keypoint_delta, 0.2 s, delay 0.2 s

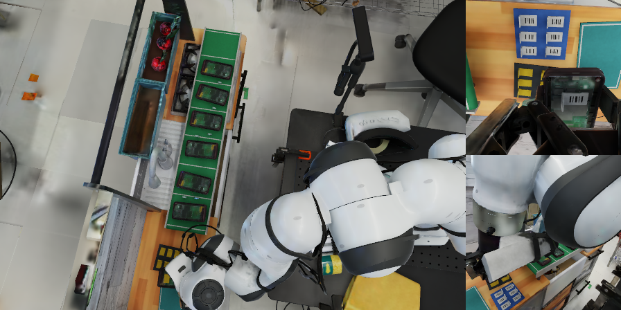R -141 1160 -87, -25 97 2, -8 0 -100, 59. Camera 1291, 0 97 25, 100 0 0

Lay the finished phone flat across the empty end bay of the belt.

R506490504499501458507500538
